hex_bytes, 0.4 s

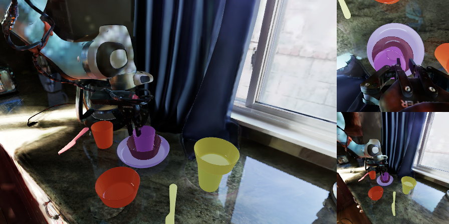R -112 400 604, 13 99 -5, -93 13 35, 27. Camera 481, 1 47 88, 100 -1 0

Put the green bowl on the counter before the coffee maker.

7F88037F5800800800B38
